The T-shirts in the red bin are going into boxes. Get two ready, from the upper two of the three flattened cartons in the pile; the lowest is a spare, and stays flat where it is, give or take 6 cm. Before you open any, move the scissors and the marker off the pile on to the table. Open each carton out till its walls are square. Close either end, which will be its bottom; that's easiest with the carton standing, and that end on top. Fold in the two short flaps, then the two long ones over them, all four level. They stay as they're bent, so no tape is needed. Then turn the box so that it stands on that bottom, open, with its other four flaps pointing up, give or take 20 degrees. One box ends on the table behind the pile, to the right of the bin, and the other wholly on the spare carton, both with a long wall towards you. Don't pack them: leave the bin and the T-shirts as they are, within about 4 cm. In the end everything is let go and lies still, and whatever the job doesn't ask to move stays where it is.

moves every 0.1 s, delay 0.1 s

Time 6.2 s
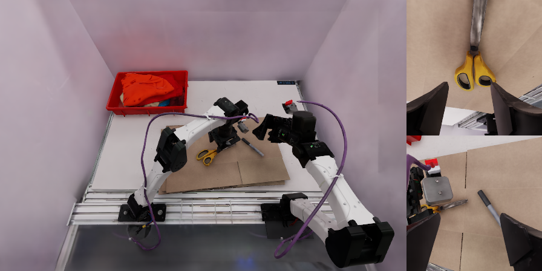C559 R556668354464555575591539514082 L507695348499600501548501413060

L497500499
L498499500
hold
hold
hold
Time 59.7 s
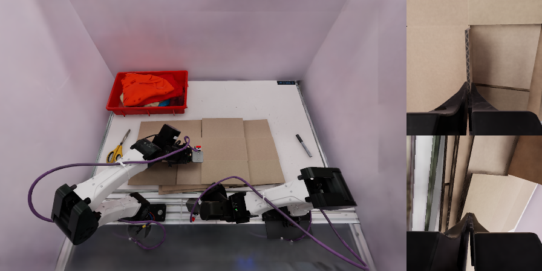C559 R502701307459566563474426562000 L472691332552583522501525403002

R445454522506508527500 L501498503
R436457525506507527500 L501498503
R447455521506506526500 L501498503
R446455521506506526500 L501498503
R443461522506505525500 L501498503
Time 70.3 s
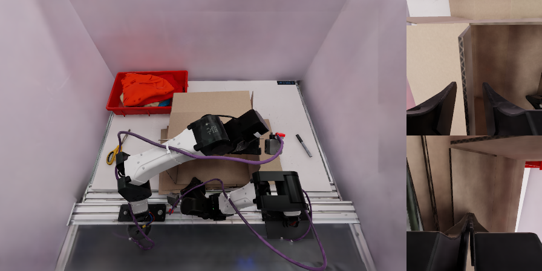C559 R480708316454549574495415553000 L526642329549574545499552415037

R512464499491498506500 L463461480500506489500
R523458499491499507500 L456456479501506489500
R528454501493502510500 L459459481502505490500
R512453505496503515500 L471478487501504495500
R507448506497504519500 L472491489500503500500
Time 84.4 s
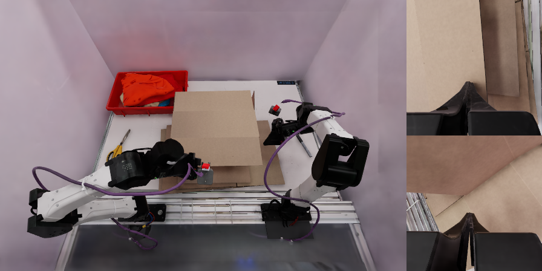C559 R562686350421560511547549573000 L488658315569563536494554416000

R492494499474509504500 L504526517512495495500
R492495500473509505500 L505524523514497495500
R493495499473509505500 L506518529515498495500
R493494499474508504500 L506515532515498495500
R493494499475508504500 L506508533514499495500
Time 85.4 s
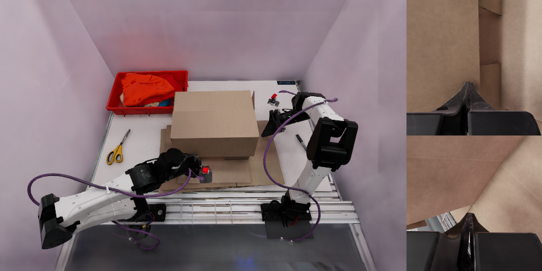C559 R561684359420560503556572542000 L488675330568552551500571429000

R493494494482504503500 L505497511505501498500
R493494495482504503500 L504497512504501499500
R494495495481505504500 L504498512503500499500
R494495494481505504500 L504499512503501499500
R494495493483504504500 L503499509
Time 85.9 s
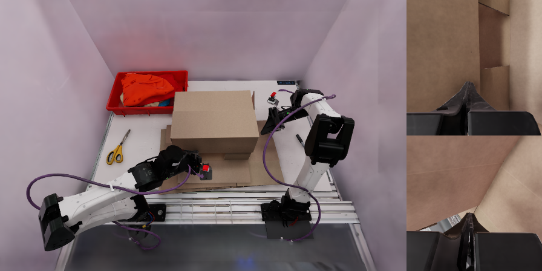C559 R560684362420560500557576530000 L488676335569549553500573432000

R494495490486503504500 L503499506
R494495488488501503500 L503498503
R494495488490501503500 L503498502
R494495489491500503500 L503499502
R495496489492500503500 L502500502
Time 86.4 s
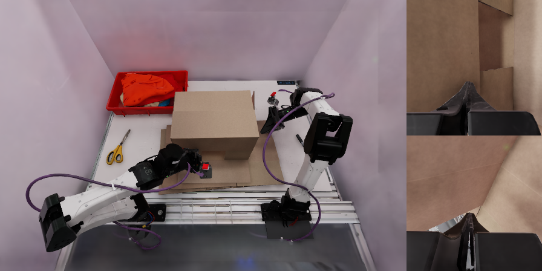C559 R560683363420560499558578524000 L489675336570548553500574433000

R495496490493500503500 L502500502
R496497493494500503500
R497497495496500502500
R498498498
R498498500
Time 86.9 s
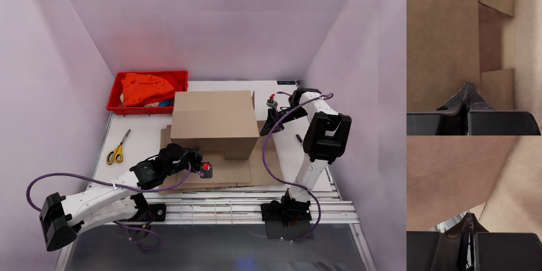C559 R559683360419558494557580518000 L489675336571547553500574433000

R499498502
R499498502
R499498502
R500499502
hold
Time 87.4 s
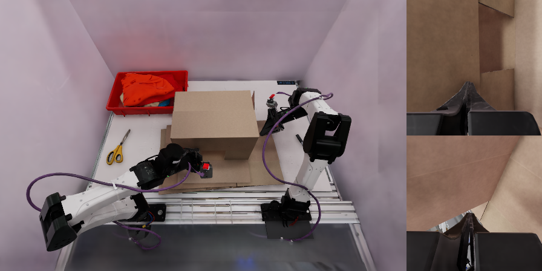C559 R559683360418557494556581518000 L489675336571547553500575433000

R499499506497502501500 L487503492498502498500
R497499509492505501500 L475506484495504496500
R496498513487506501500 L464508476492506494500
R496499508487505500500 L473505477493507495500
R488499505489504500500 L474511475488509495500
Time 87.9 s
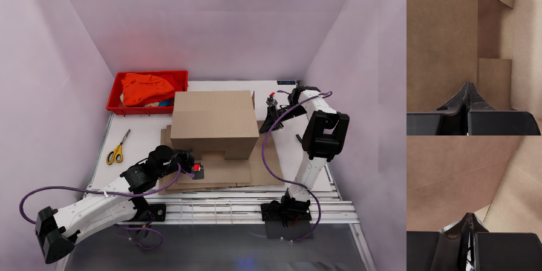C559 R558682364418556494556582511000 L480674334574542553507574433000

R480499501490504500500 L473519473482510496500
R479498500492503500500 L471523475481508497500
R485499501495503500500 L472521475477507495500
R494500502498503500500 L479518474474508493500
R500501502 L479518479469506492500
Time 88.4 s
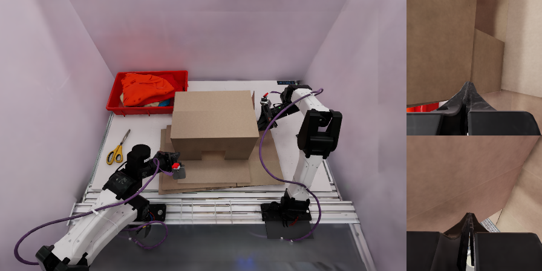C559 R552682364417555490556583502000 L467678332576544547512563423000

R502502501 L480512483468504491500
R502502500 L485503483470505488500
R502502500 L487500483471504487500
R502501499 L487499484471503487500
R502500499 L488497484472502486500
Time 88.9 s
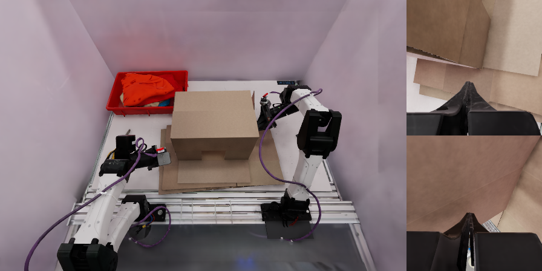C559 R551682365417555491556583501000 L456684333576553537521534408000

R502498499 L491495487472501486500
R502497500 L493493489472499486500
R502496500 L497491492473497487500
R501496500 L499488496473495488500
R500497499 L501488499472493489500
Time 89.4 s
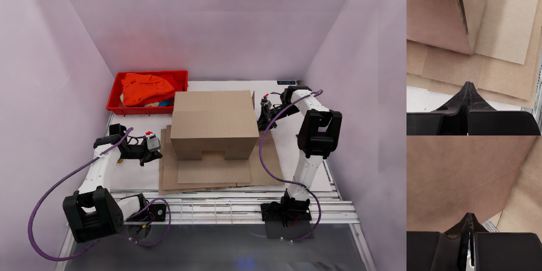C559 R552683365417555492556583500000 L448687335580556523528499404000

R500498499 L502487502471491489500
L504487504469489490500
L505487506468487491500
L506487507467486492500
L508488508466486493500
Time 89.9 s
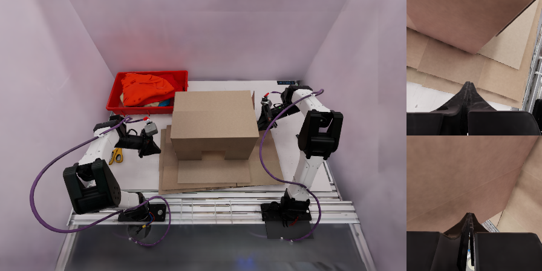C559 R552682365417556492556583501000 L446687341581556517538472412000

L509489508465486494500
L510489508465487494500
L509489508464487495500
L509488508464486495500
L510488508464486495500
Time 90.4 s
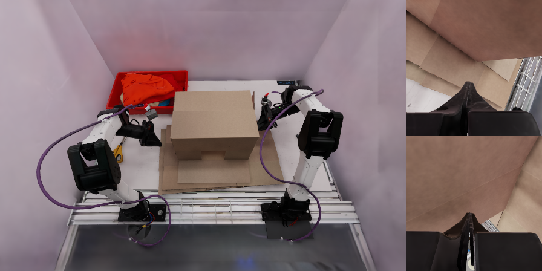C559 R552682365417556492556583501000 L447686350581558512549446431000

L510488507464487496500
L510487507464487496500
L510487507464487496500
L510486506464487496500
L510486506464487496500
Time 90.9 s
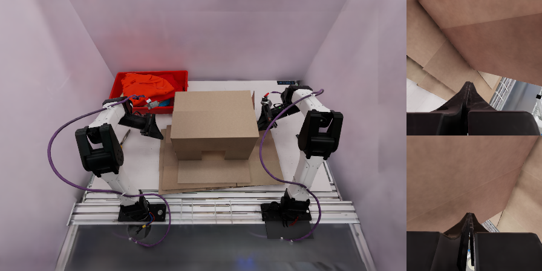C559 R552682365417556492556583501000 L448686358581559506555429457000

L512485507464487496500
L513486505465488496500
L513485500470490496500
L516485494476493496500
L518484490482495497500
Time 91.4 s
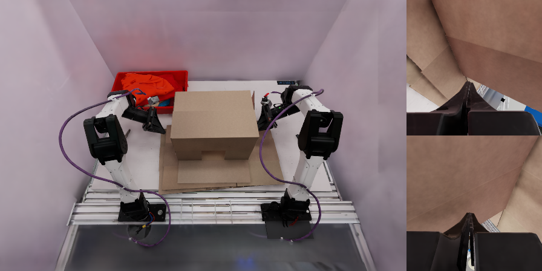C559 R552682364417556492556583501000 L450686365581558500558419488000

L519483491486497497500
L519484492488498497500
L518485494490498497500
L517485495490498496500
L516486495491498496500
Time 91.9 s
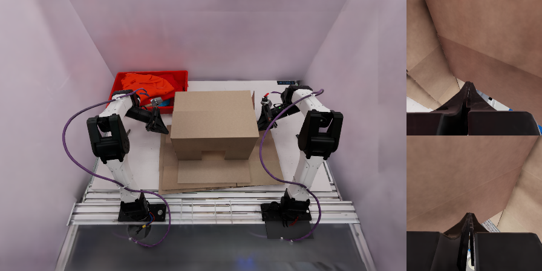C559 R552682364417556492556583501000 L454686364581558497558419496000

L513486495492498496500
L511486495493498496500
L509486495493498496500
L509486494494499496500
L509486493494499496500
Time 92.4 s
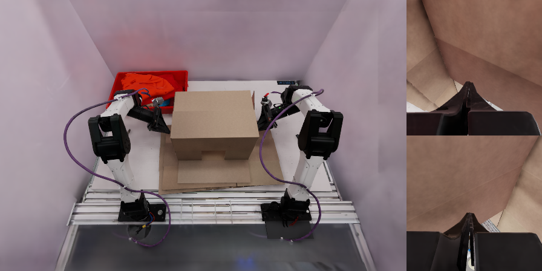C559 R552682364417556492556583501000 L455686365581559497559419498000

L509485493494499496500
L508486493495499496500
L506487494496500496500
L503489496497500497500
L501492497
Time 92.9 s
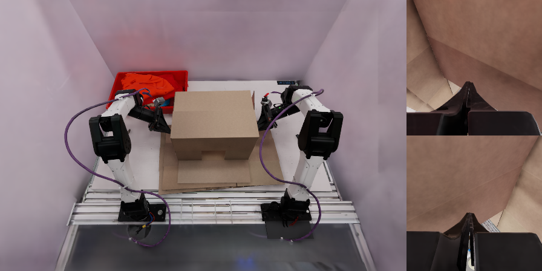C559 R552682364417556492556583501000 L457683364583556495556417502000

L500496498
hold
hold
L499502500
L499502501
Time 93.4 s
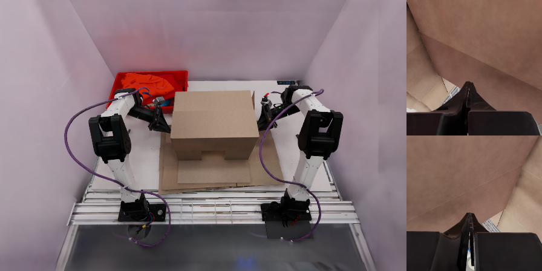C559 R552682364417556492556583501000 L458681363583555494555417503000

L499502501
L499502501
L499502501
L499502501
L499502501
hold
R495500500 L505501501
R491500500 L510501500
R488500500 L514501500
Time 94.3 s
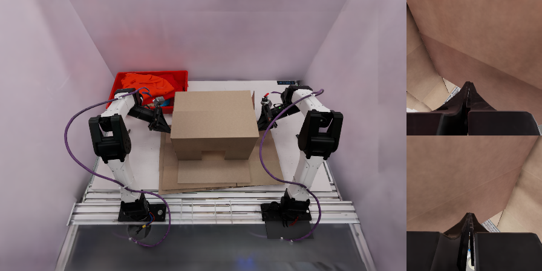C559 R552682364417555492556583501000 L458682363583555494555417502000

R489499501 L513500498
R489497502 L512499498
R489495503 L510497498
R490494504 L509496498
R489493504 L510495497
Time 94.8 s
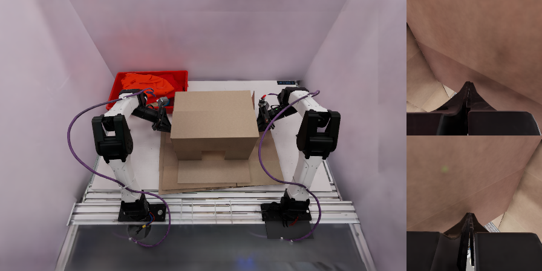C559 R549684364418556490556583499000 L462683364583555493556417501000

R488492503 L511494497
R489492503503501500500 L510493497
R490491503503501501500 L508493498
R490491503503500501500 L508493497
R490490502503500501500 L508493497
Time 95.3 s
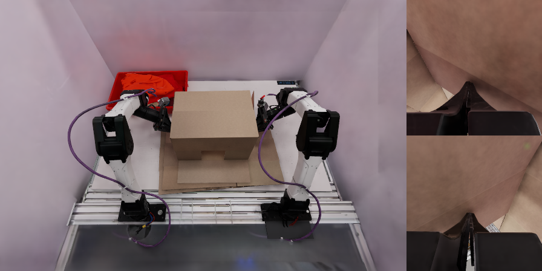C559 R548684364418556490557582498000 L463684364583556494556417502000

R490490502503500501500 L508493497
R490490502503500501500 L508493497
R490491502504500501500 L508493497
R491491501503499502500 L508493496
R491491500502500503500 L508494496
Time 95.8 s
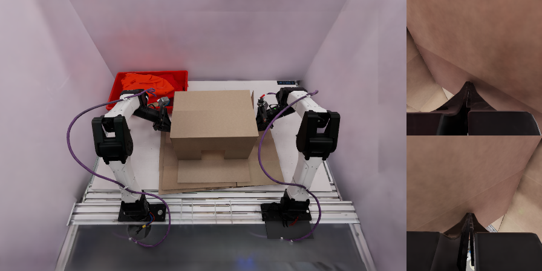C559 R548684365419558492559581500000 L463683364582557496557418502000

R492492499500500504500 L508495496498501498500
R492492498499500504500 L508496496498501497500
R492492497499499504500 L508496496498501497500
R492492497498499504500 L509496496498501497500
R492492497498499504500 L509495496498501497500
R492492497498499504500 L509495496498501497500
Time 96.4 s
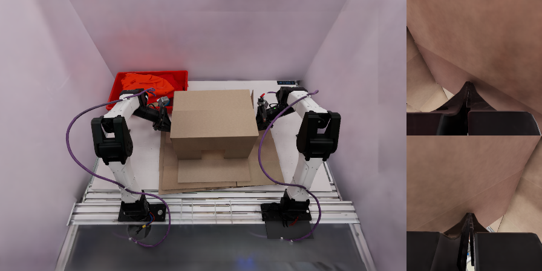C559 R548684365420559493559581501000 L462683364581558496558419502000

R492492497498499504500 L509495496498501497500
R492492497498499504500 L508496496498501497500
R492492497498499504500 L508495496498501497500
R492482488507499504500 L509486487506502497500
R491472479515499505500 L509476478515502497500
R492466470522499505500 L509469470522502497500
R492462469527499505500 L509464470528502496500
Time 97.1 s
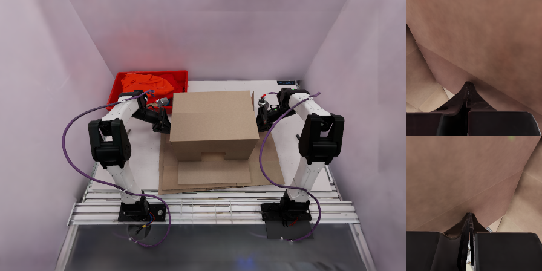C559 R548680360420560499560579509000 L462680358580560501560420495000

R492467472528498505500 L510470473529502496500
R492475472527498506500 L510478474528503495500
R493481472526497507500 L510484474527504495500
R493483471527497507500 L511485473528504494500
R493483471528496508500 L511486472529505494500
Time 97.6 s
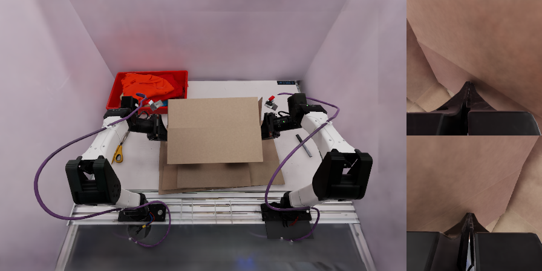C559 R548673347422560518562571533000 L462673346579558521562427471000

R492482470529495508500 L511486471530505494500
R492485468529495508500 L510487470529506495500
R492487465528494508500 L510490467528506495500
R492486471528493508500 L510490473528507495500
R491484478528492508500 L510489480528507495500
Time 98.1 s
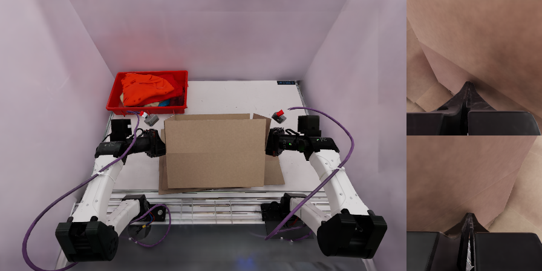C559 R548671333424552538564553555000 L463671332578548540562443447000

R492475493528491508500 L511479495528507496500
R493467502528491509500 L511472507528507496500
R497466519526490509500 L515471525526507496500
R499470530524488509500 L518476539523506496500
R500478533520487508500 L518484543519505497500
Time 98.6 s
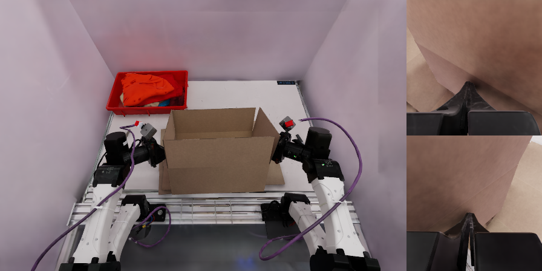C559 R551664334426536557567529568000 L465665331580530552560466427000

R500483536516486507500 L518487549516504497500
R500483535515486507500 L518486552515503497500
R501482536515486506500 L519484556516502497500
R498480525514486506500 L515483545514502497500
R498476527515486505500 L515479545516502497500
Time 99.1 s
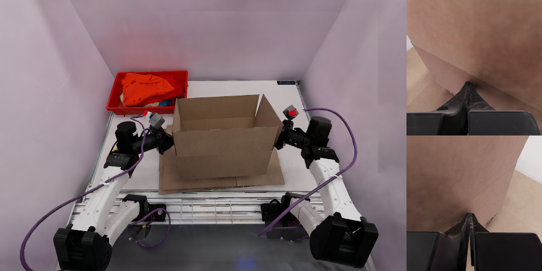C559 R556666349426532559567524570000 L470667345581527552558471424000

R498474529517486505500 L516475547518502497500
R502476538517486505500 L520473555519502498500
R500481528513487505500 L518475547517502498500
R500482528513487504500 L518473548518502497500
R500481529514488504500 L518472549520502497500
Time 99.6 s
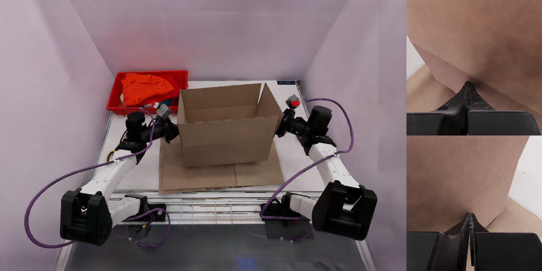C559 R560664364425524561565516574000 L474669359581524553558476422000

R503482537515488504500 L520472557521502497500
R501487528511488504500 L518474547519502498500
R501488528510488504500 L519474547519502498500
R502486529511489503500 L519473548520502498500
R505486537512489503500 L522474556521502498500
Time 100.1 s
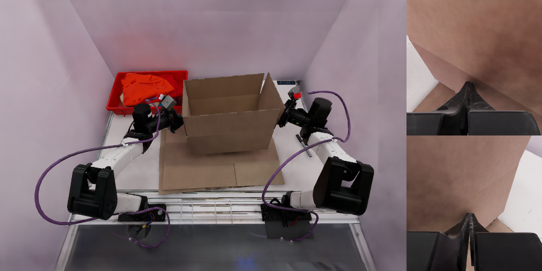C559 R564662377424516562564507577000 L479667373582518555558483420000

R502490528509490503500 L519478546518502499500
R502492528507490502500 L519479545517501499500
R503491529506490502500 L520478547516501499500
R506491538506490502500 L523478555517501499500
R503496528504491502500 L520482546515501499500
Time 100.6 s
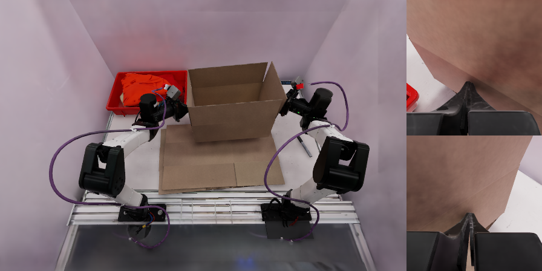C559 R569660392423511562563500578000 L483666389582513556557489419000

R503501527502491502500 L520486544512501499500
R503500529501491502500 L520486545511501499500
R506498536501492502500 L523483552512501499500
R507503540500492502500 L524488553510501500500
R508508539498493502500 L524493552508501500500
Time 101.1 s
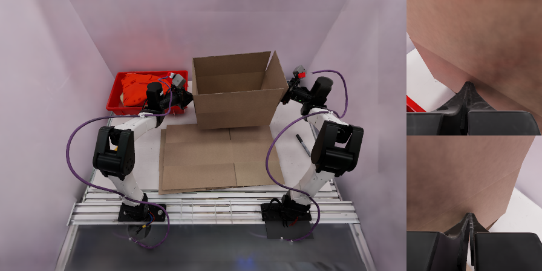C559 R573659406422508561561497579000 L487664404582510556557492418000

R508509538497493502500 L524496550507501500500
R508511538496494502500 L524499550507501501500
R508513538496494502500 L525503549506501501500
R508515538496494502500 L525504548505501501500
R509518539495494502500 L525507548505501501500
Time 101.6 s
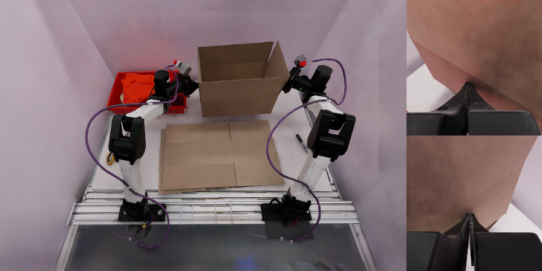C559 R579659423421507560560495580000 L493664422582508556557494418000

R509521538495495502500 L525510547504501501500
R508522537495495502500 L525512546504501501500
R507532532495496502500 L523522540504500501500
R506540528495496502500 L522531535504500501500
R504551520495496502500 L520542526503500501500
